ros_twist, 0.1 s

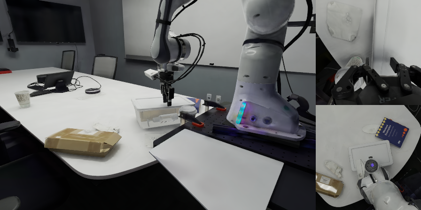R 403 -66 140, -3 -3 -100, 85 -53 -1, 57. Camera -113 623 431, 61 -72 -33, -76 -64 0

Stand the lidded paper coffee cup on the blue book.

twist: {linear: {x: -0.052, y: 0.041, z: 0.022}, angular: {x: -0.37, y: 0.24, z: 0.13}}
gripper: {position: 0.074}
